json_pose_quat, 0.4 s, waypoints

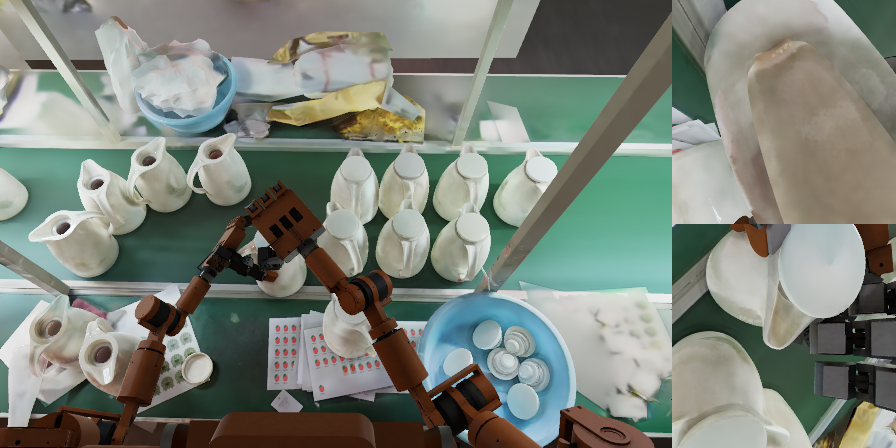R 525 119 223, -5 -11 -99, -98 22 3, 47, tips -129 -47 137, -174 -124 120, -119 -130 129, -97 -155 116. L 517 140 125, -49 -76 -42, 76 -14 -64, 89, tips -127 31 147, -188 154 115, -162 182 115, -131 203 105. Camera 27 -47 1271, 47 2 -88, 1 -100 -2
{"right": {"position": [0.525, 0.119, 0.223], "rotation": [0.056, 0.624, -0.779, 0.028], "gripper": 0.047, "thumb": [-0.129, -0.047, 0.137], "index": [-0.174, -0.124, 0.120], "middle": [-0.119, -0.130, 0.129], "ring": [-0.097, -0.155, 0.116]}, "left": {"position": [0.517, 0.140, 0.125], "rotation": [0.060, 0.531, 0.654, -0.535], "gripper": 0.089, "thumb": [-0.127, 0.031, 0.147], "index": [-0.188, 0.154, 0.115], "middle": [-0.162, 0.182, 0.115], "ring": [-0.131, 0.203, 0.105]}}

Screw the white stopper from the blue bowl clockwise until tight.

{"right": {"position": [0.525, 0.117, 0.223], "rotation": [0.068, 0.630, -0.773, 0.022], "gripper": 0.084, "thumb": [-0.131, -0.045, 0.139], "index": [-0.188, -0.136, 0.123], "middle": [-0.154, -0.159, 0.129], "ring": [-0.130, -0.185, 0.116]}, "left": {"position": [0.516, 0.139, 0.124], "rotation": [0.063, 0.526, 0.657, -0.537], "gripper": 0.087, "thumb": [-0.127, 0.030, 0.147], "index": [-0.189, 0.154, 0.115], "ring": [-0.131, 0.203, 0.106]}}
